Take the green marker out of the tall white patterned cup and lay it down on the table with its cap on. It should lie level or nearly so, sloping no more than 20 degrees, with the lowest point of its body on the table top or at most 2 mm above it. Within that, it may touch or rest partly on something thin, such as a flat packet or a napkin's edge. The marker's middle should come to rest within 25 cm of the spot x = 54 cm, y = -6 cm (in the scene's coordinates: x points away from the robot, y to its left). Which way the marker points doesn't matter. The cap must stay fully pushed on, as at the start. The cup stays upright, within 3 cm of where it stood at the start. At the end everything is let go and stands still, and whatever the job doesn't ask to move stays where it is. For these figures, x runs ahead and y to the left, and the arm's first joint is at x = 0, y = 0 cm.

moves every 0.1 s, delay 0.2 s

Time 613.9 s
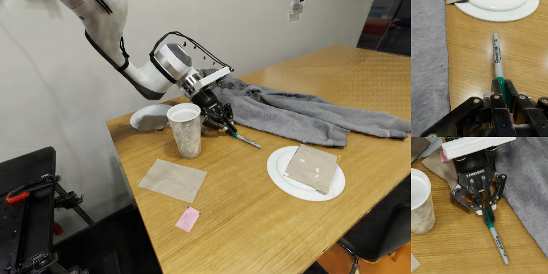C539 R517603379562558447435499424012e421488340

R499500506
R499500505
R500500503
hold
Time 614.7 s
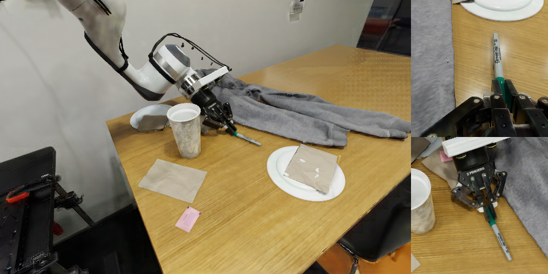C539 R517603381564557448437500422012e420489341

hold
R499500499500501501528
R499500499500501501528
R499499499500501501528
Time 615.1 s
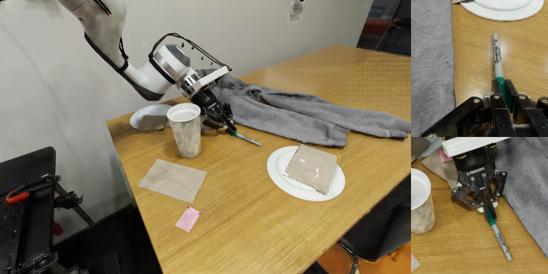C539 R517603381564557448437500422012e420489341

R500497499500501500519
R498485501499500500508
R495473503
R487456509
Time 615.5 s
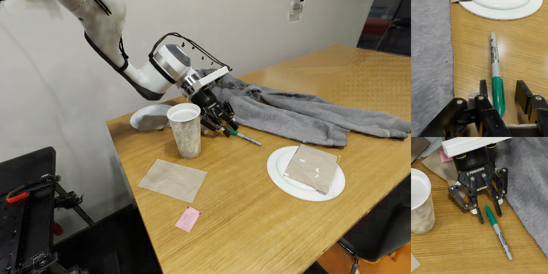C539 R517603381563557448436500423040e420488341

R478443513
R468444516
R463450516497500502500
R469467508497500502500
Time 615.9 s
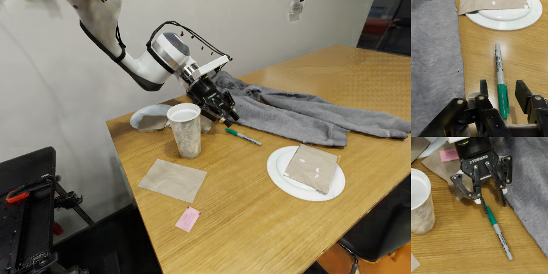C539 R517593385564557449436503423039e418484341

R477482499497500502500
R486492493497500502500
R490497490497500502500
R492497491497500502500
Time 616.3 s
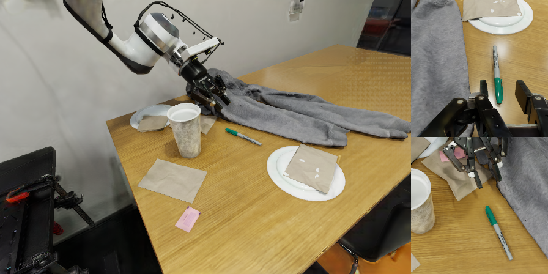C539 R510584390564557449436503423039e415477341

R492496493497500501500
R494495495
R495495497
R496496499
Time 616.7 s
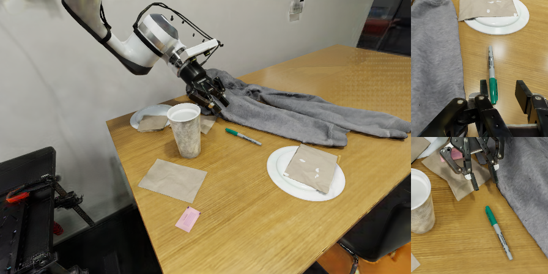C539 R509584388563557448436501423039e414476341

R498498500
hold
hold
R502501501
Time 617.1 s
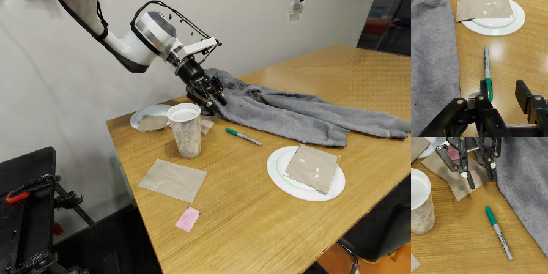C539 R508583388563557447436500423039e414474341

R502501501
R502501501
R502501501
R502501501
R502501501
R502501501
R502501501
R502501501
R502501501
R502501501
R502501501
R502501501
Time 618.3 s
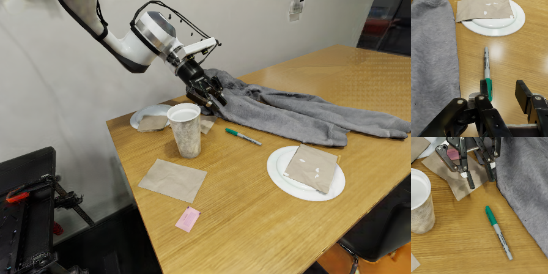C539 R508583388563557447436499423039e414474341

R501501501
R501501501
R501501502
R501500502
R501500502
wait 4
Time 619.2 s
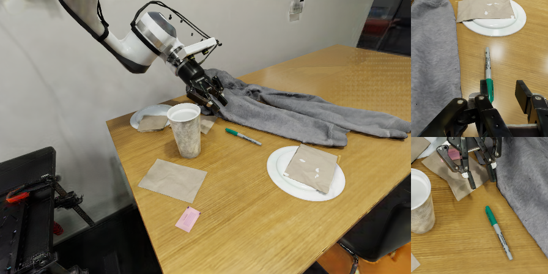C539 R508583388563557447436500423039e414475341

hold
hold
hold
hold
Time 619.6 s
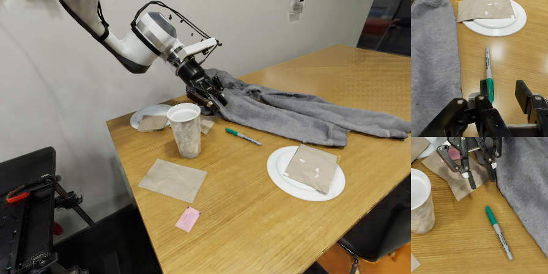C539 R508583388563557447436500423039e414475341

done
